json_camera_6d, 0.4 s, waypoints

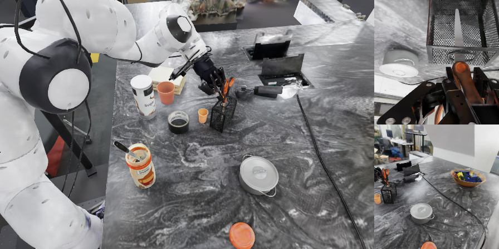R 131 -107 797, 57 78 27, 58 -61 54, 31. Camera 697, 0 -63 -78
{"arm": {"position": [0.131, -0.107, 0.797], "rotation": [-0.588, 0.153, 0.794, 0.576, -0.610, 0.545], "gripper": 0.031}}

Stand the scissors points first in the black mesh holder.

{"arm": {"position": [0.132, -0.100, 0.804], "rotation": [-0.578, 0.132, 0.805, 0.576, -0.632, 0.518], "gripper": 0.000}}
